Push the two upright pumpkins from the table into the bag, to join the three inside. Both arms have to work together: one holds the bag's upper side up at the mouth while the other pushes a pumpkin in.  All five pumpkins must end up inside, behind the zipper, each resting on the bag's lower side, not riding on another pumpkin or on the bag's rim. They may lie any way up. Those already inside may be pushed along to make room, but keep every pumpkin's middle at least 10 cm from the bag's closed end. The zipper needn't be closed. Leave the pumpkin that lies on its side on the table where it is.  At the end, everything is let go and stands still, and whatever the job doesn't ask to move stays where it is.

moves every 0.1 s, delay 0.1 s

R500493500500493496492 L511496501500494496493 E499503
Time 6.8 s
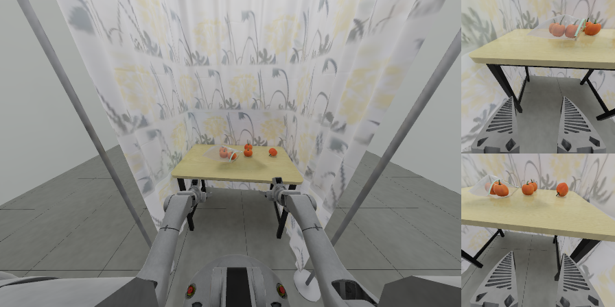C528 R567661418504564577600494500119e556608265 L451665411500562578600500500119e442608265 E500527

R499486499500486492492 L522492502500487492492
R504482500500483489488 L533491503500485489488
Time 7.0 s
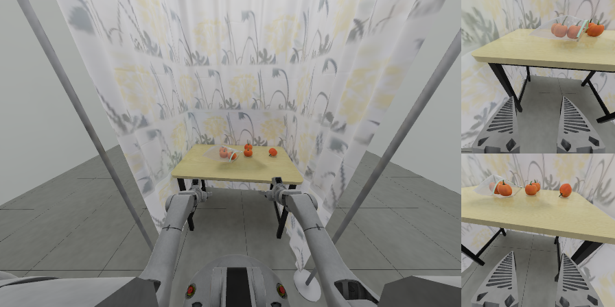C528 R565659418499564577599490510111e561608265 L453664411495562578599496509111e448608265 E500527

R507481501501484488493 L535493504501485488494
R507481501501484488489 L535494505501484488490
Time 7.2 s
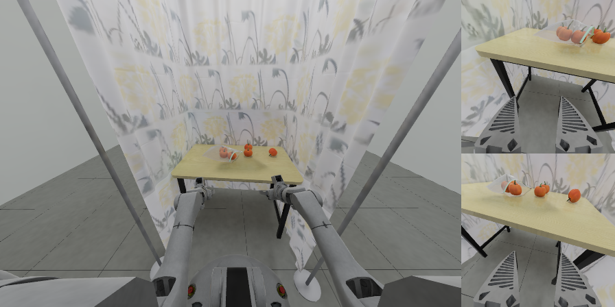C528 R564655418495564577596483521103e569608266 L459662412491562578597488520104e458607266 E500527

R505481501500483489493 L537494505501484488493e531493505
R507480502501483489489 L540494506502485488488e523493505
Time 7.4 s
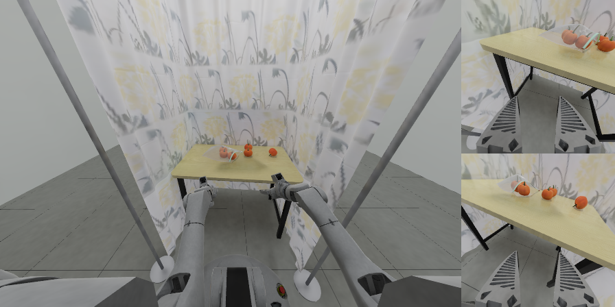C528 R563652417489565576591476533096e577606267 L467661412488563577593480531096e465606267 E500527

R508479503501484488492 L533496505503485490492
R505479503501483488488 L536495505503486489488
